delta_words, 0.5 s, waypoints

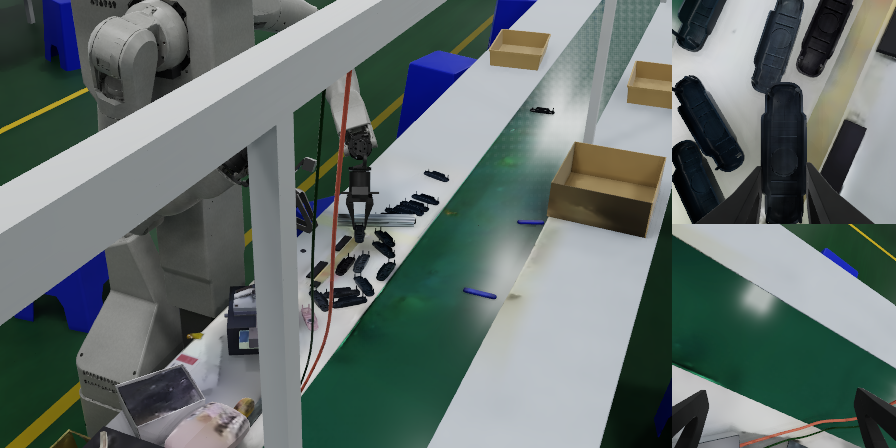R -53 851 1488, 71 61 -34, -8 -40 -91, 89. L 63 1109 1940, -1 88 -47, -100 0 2, 27. Camera 1169, 0 49 87, 100 0 0

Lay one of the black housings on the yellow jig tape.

R right 0 L left 2 down 4 away 10 cw 20 close 6
